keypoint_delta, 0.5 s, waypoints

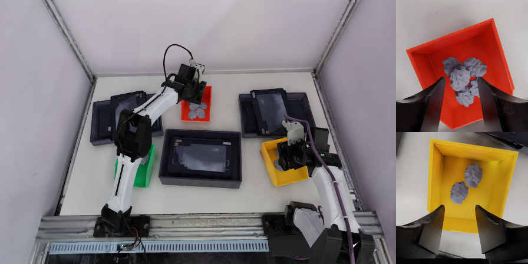R 304 857 393, -21 80 57, 94 0 35, 51. L -45 876 712, 29 73 62, 92 -2 -40, 53. Camera 953, -3 85 52, 100 3 0

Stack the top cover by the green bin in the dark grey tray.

R500500500496500499504500502 L506463514506467533496464531
